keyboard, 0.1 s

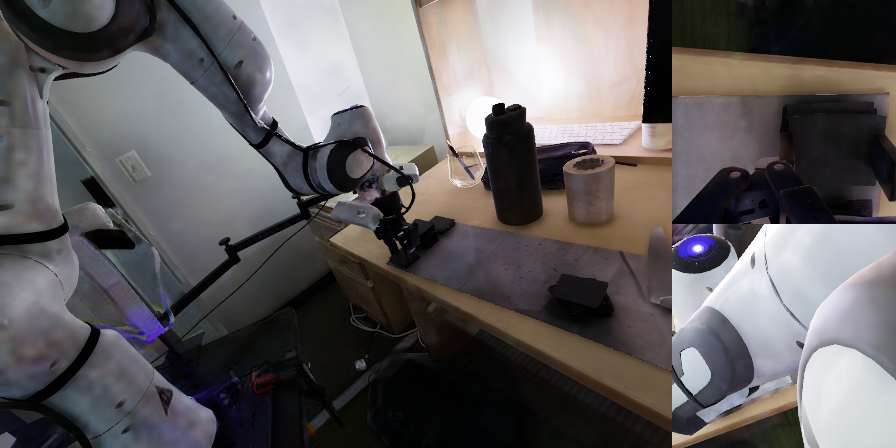R -15 436 645, -1 100 -1, -59 0 81, 49. Camera 457, -18 42 89, 92 38 0

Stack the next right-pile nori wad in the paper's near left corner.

> x40
